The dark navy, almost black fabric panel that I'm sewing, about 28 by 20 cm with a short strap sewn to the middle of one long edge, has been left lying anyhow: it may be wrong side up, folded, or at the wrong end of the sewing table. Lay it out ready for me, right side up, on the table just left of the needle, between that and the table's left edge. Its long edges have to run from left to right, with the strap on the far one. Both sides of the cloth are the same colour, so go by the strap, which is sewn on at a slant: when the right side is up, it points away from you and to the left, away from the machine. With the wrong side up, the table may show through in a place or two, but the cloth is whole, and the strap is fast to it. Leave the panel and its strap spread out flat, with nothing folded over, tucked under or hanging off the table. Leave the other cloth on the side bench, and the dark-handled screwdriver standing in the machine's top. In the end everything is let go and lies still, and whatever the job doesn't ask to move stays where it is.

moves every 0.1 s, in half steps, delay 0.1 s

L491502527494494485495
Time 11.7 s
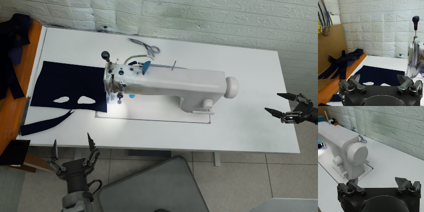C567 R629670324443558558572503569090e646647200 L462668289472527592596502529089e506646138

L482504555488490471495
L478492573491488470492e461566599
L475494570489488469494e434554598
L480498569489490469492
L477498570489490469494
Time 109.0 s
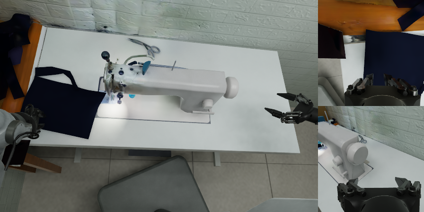C567 R629670324443558558572503569090e646647200 L427711310499593536509464593027e430621195

L501514484499506497500e508514490
L502512488499504497500
L503508490498504499500
L501508490498504499500
L502510488499506497500
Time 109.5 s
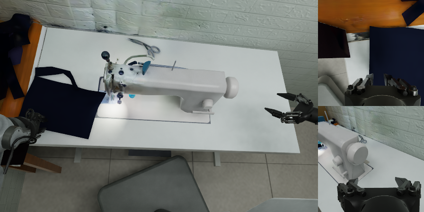C567 R629670324443558558572503569090e646647200 L427713307502594535513465593027e431622193

L500510487
L499506491e506510496
L501502498e505510497
L503500503
hold
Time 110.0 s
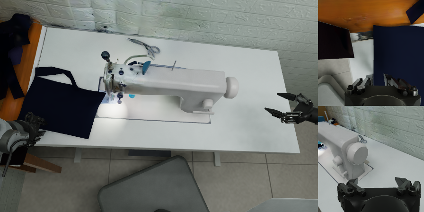C567 R629670324443558558572503569090e646647200 L427715305504594534514466593027e432623192

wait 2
L502506501
L500512500
L501516498
L501514496
L501510496500502500489
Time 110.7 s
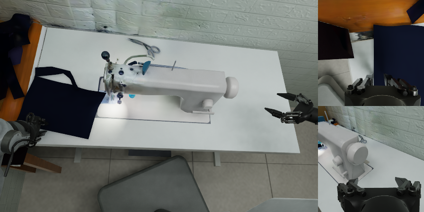C567 R629670324443558558572503569090e646647200 L427717305504594534514465593027e432624193

L501508498500502500489
L501510498500500500484
L503510499500500500490
L503508499498500499486
L501504498498500499490e506510500
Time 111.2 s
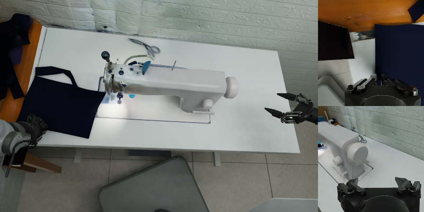C567 R629670324443558558572503569090e646647200 L427718305504594535515465592010e433624193

L501504496498500499491e505510497
L501504496500500500491
L501504496500500500491
L501504496
L501504496
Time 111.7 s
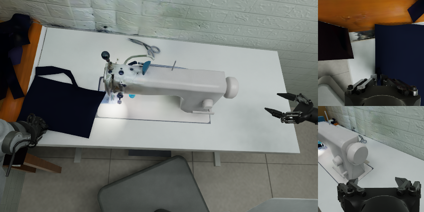C567 R629670324443558558572503569090e646647200 L427718305504594535515465592010e433625194

L501504496
L501504498
L501502498
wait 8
L501492498482500503491
L501480498467500506491
L500470513464500507491
L498464520464500507491
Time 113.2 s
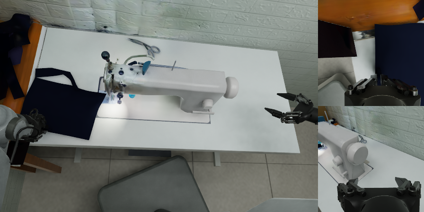C567 R629670324443558558572503569090e646647200 L428716303501599514516486598010e435625204

L498452531473498506491
L500440540482498505491
L495458528493498502491
L496480520
L494494504
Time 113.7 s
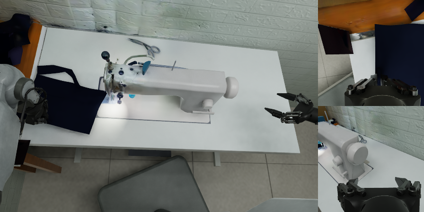C567 R629670324443558558572503569090e646647200 L428708308498600498516503599010e437623220

L496494507
L498494508
L498492508
L498492508
L498494506
L499496504
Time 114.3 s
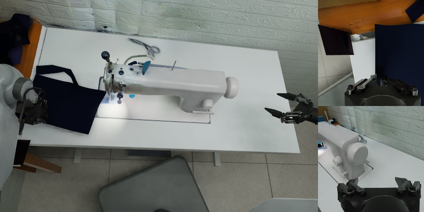C567 R629670324443558558572503569090e646647200 L428708308498600498516502599010e437623220

hold
hold
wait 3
L505468529511500499491
L510436558520500496491
L514420580531500495491
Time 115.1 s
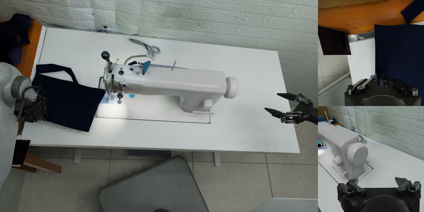C567 R629670324443558558572503569090e646647200 L429702314499600506516495599010e436622219

L512424586535500495491
L513432588536500493491e491488495
L512432592538498493491
L508448578531496495491
L506462565526496498491
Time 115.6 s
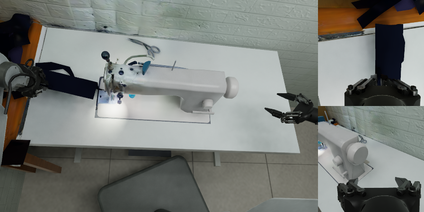C567 R629670324443558558572503569090e646647200 L432684337504593538513462592010e435620219

L507468563524498497491
L508482540514500496491
L507488542514498496491e517520512
L505484561521496499491e522526516
L512486567525494495492
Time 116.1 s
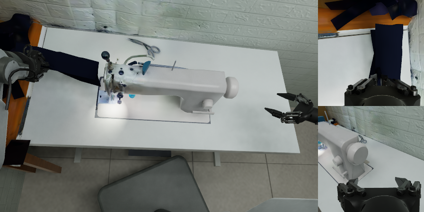C567 R629670324443558558572503569090e646647200 L433676352504583555510445583009e438622222

L508496540514496496492
L505504542513496498492
L509506562520494498492
L516510568522494497492
L510512541513496498492
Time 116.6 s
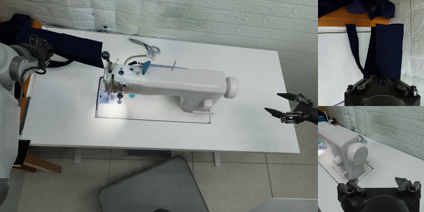C567 R629670324443558558572503569090e646647200 L436675368504571570506430571009e442626226

L503504541513496498492
L506492559521494499492
L512490565524492497492e537522529
L510472566528492497492e536522526
L507456568532492498492
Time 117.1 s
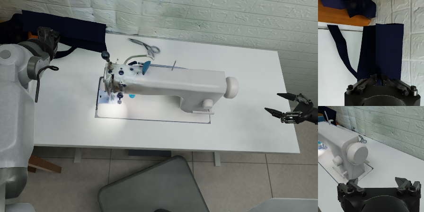C567 R629670324443558558572503569090e646647200 L438668385500552585501415552009e448630232

L503448554526494498492
L506446540520496498492
L499464521511496499492
L501490504
hold
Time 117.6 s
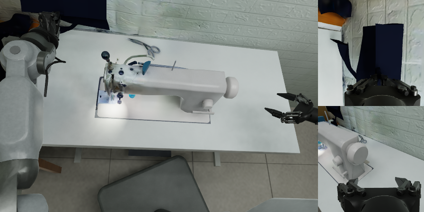C567 R629670324443558558572503569090e646647200 L438659392498541591499409541009e452631235

L503504499
L501506498
L501506498
L500504500
hold
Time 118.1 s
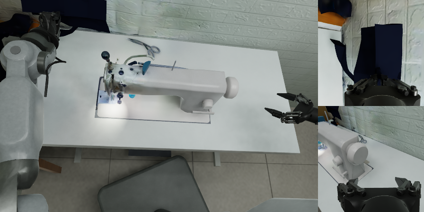C567 R629670324443558558572503569090e646647200 L438660392498542591498409542009e452631235

hold
hold
hold
L520504477497508501492
L538508454496516501492
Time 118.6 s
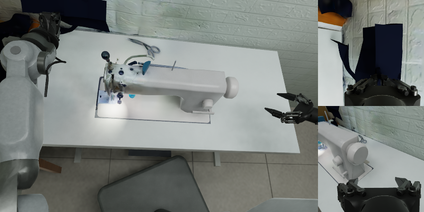C567 R629670324443558558572503569090e646647200 L441660389501543590500410543009e451631233

L528506465497512501492
L526512464494510500492
L536520453489512501492
L526520458491510501492
L518526458491506501492
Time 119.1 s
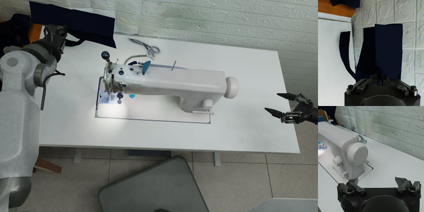C567 R629670324443558558572503569090e646647200 L447664380508549587504413549009e448633225

L510540449487504502492
L505536458489504503492
L500534462491500501492e502516473
L494542454489496501492e504520468
L492542455489494501492
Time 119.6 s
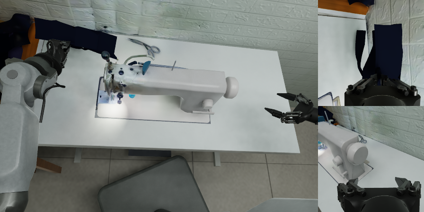C567 R629670324443558558572503569090e646647200 L447675368508558581506418558009e446635218

L478532457489490501492
L464530455487488500492
L466528462489490501492
L469524458489490501492
L471524446487492500492
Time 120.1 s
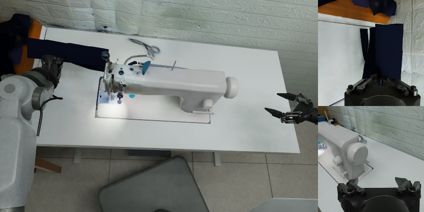C567 R629670324443558558572503569090e646647200 L439684356499567574500426567009e444637210

L474518456491494501492
L488520454489498501492
L500526441483502501492
L498526436481500500492
L503530440481500500492e501506477
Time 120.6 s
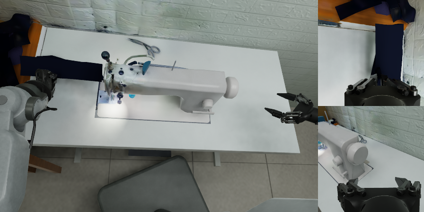C567 R629670324443558558572503569090e646647200 L436689343498576565499435576009e442636204

L507538441479502499492e504508482
L506542443479500499492
L502522467489500501492
L505528464489502501492
L508540450484502499492
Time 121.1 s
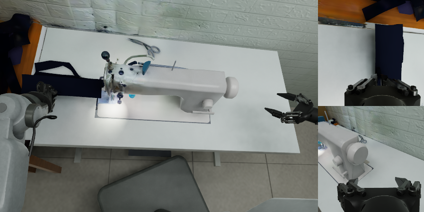C567 R629670324443558558572503569090e646647200 L436697331498585553499447585009e442636200

L509548442479500499492
L510546444481500500492
L513546447481500500492
L510538457485500499492
L511532468490502499492
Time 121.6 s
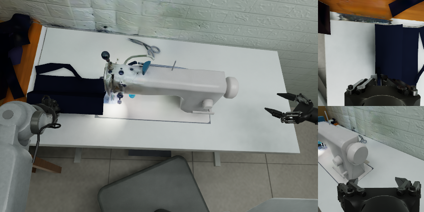C567 R629670324443558558572503569090e646647200 L439709317498592539499461592009e442637198

L508530469492502499492e508508488
L507528473494502500492
L507522479
L505516485
L504512487
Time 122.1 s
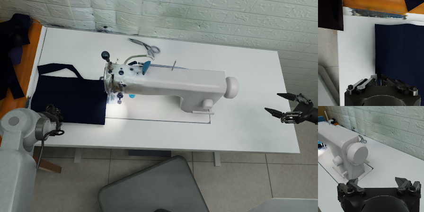C567 R629670324443558558572503569090e646647200 L440715311499594535499465594009e443638195

L502508488
L502508488
L501508490
L501510490
L500506494
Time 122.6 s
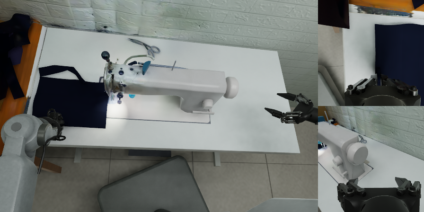C567 R629670324443558558572503569090e646647200 L441717309499594535499465594009e443638193

L499502496
hold
hold
hold
L497492501483500501492
L495486503466500501492
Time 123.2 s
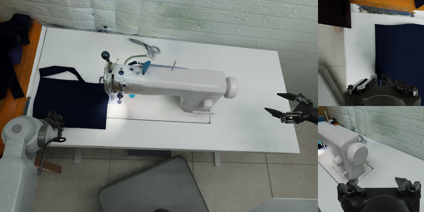C567 R629670324443558558572503569090e646647200 L441718307498596529500471596009e443637197

L493474516464500501492
L486472517464498501492
L480460523470498501492e490454600
L476450528477500499492e468420591
L469436544497500501492
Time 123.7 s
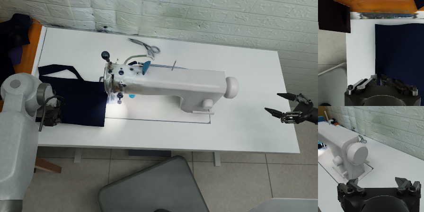C567 R629670324443558558572503569090e646647200 L439709312500600501500499600009e442631217

L466426558515498505492
L482426574527498500492
L492424588536500499492e482476496
L495426591540502500492e485480493
L497430592539502502492
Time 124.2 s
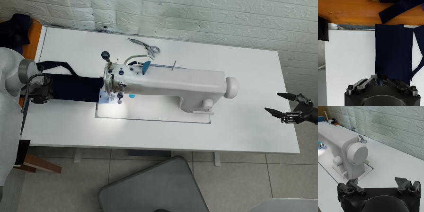C567 R629670324443558558572503569090e646647200 L434690331498597526498474597009e438623222

L503446581532500500492
L503458568525500500492
L502464566525502500492
L501476542517502499492
L501482542515500499492
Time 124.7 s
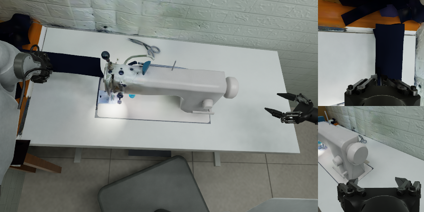C567 R629670324443558558572503569090e646647200 L434680349498588548499452588009e438623223

L503482562521500501492
L504482571523500499492
L502488545515500499492e518516516
L500496544515500501492e522520516
L505500563523500499492
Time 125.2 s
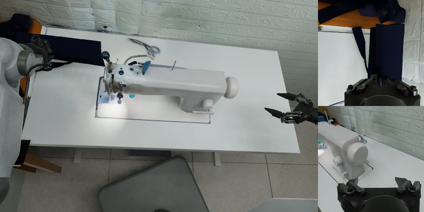C567 R629670324443558558572503569090e646647200 L434675366498576565499435576009e442625227

L509506570524500497492
L502508539513500500492
L502498539515500501492
L504484560523500499492
L508486559523500499492
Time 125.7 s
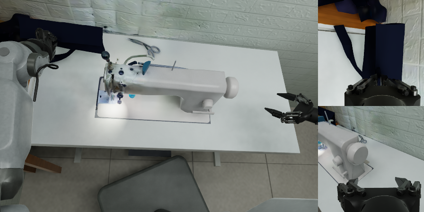C567 R629670324443558558572503569090e646647200 L436673380498562578499422562009e447628232

L502466558525500500492
L501444561530500499492
L502430553523500499492
L501430536515500499492e514498521
L499452521508500501492e511500512
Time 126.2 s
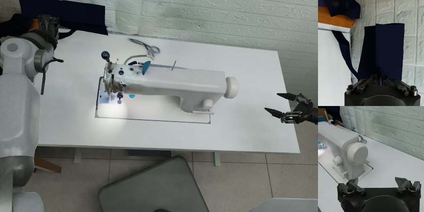C567 R629670324443558558572503569090e646647200 L436659392498546589499411546009e450628237

L502484507
hold
hold
hold
hold
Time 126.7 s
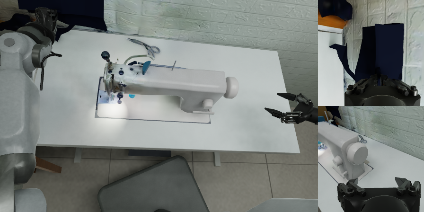C567 R629670324443558558572503569090e646647200 L436658393498545589499411545009e451628238

hold
hold
hold
hold
hold
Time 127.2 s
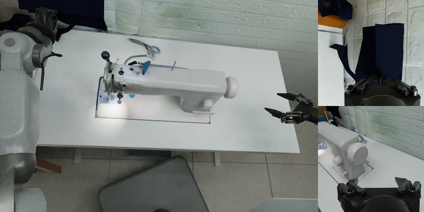C567 R629670324443558558572503569090e646647200 L436659393498546589499411546009e451629237

hold
L502516475500496500492
L502532450500492500492
L502532456
L506520456501496498492
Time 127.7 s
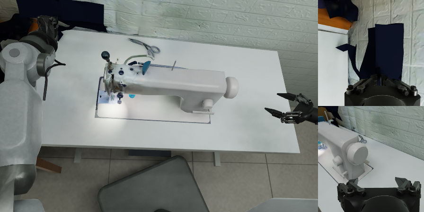C567 R629670324443558558572503569090e646647200 L436664386495546588498411546009e450632230

L508512450503492499492
L505516458
L516512470
L515506473502502501492
L514512471
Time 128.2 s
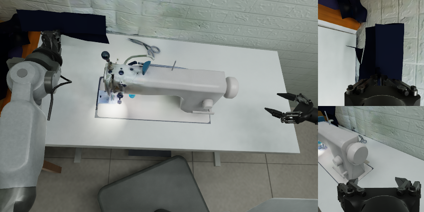C567 R629670324443558558572503569090e646647200 L439667377493545589496411545009e449637221

L509508480e506514481
L508506488501504498492e508512488
L511508493
L506510494500504500492
L509510492
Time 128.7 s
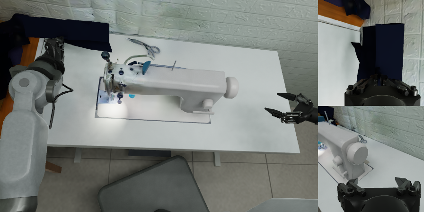C567 R629670324443558558572503569090e646647200 L442669374496545589498411545009e450639217

L509510492500504500492
L509512492
L504508495
L501504496
hold
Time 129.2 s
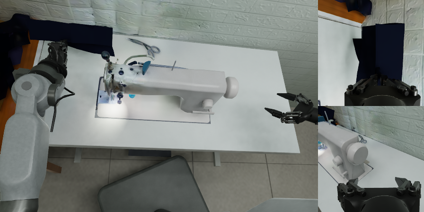C567 R629670324443558558572503569090e646647200 L444671373498545589499411545009e450640216

hold
L496502499
L496502499
hold
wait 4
L497502491496502501492
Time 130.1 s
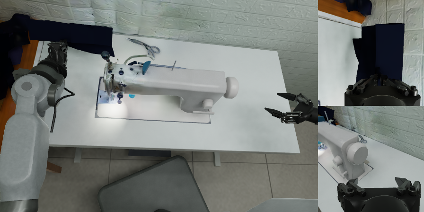C567 R629670324443558558572503569090e646647200 L444671373497545589498411545009e449639216

L493502483492502499492
L488506473481506500492
L488506467472508501492
L478510463468508502492
L481520462468508502492
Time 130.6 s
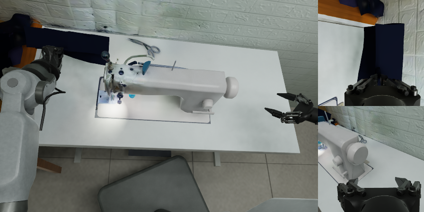C567 R629670324443558558572503569090e646647200 L441675364502563578501422563009e445635216

L474530456465506503492
L476534452463504503492
L481530450463502503492
L485530449463500503492
L495530446463498503492e505492525
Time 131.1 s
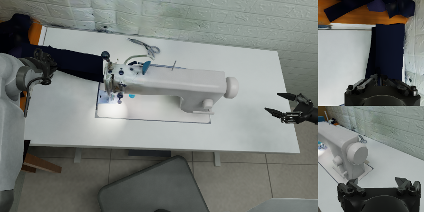C567 R629670324443558558572503569090e646647200 L435685350501585552505448585009e442630221

L500530441463496503492e505494523
L504516468481498500492
L502514467481498500492
L503528446470498501492
L504518463479498501492
